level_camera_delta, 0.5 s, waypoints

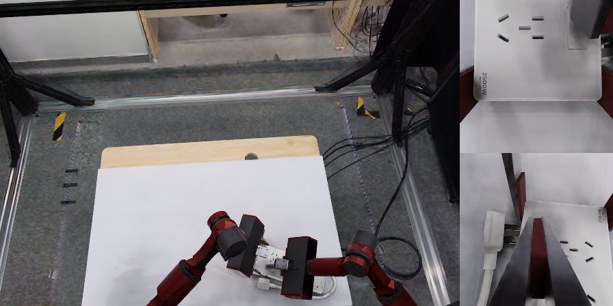R 113 1150 209, -64 76 13, 20 0 98, 0. L 82 1179 245, 41 90 -12, -31 1 -95, 85. Camera 1203, -1 89 46, 100 1 0

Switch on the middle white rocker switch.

R549509484500496500500 L498501501500500500493
